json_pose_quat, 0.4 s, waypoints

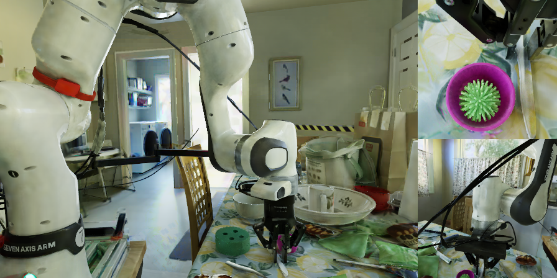R 480 137 13, 0 0 -100, -100 0 0, 18. Camera 269 -479 375, 7 99 -9, 100 -7 -3
{"arm": {"position": [0.480, 0.137, 0.013], "rotation": [0.002, 0.706, -0.708, 0.000], "gripper": 0.018}}

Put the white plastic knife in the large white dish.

{"arm": {"position": [0.483, 0.152, 0.137], "rotation": [-0.004, 0.707, -0.708, 0.004], "gripper": 0.000}}
